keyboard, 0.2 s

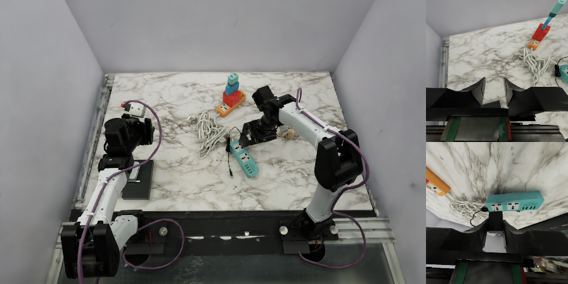R 132 849 490, -20 97 10, 33 16 -93, 37. L -241 777 504, 21 34 92, 97 0 -22, 45. Camera 960, 0 87 49, 100 0 0

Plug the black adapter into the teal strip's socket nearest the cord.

R> w3 q1 l1 x37
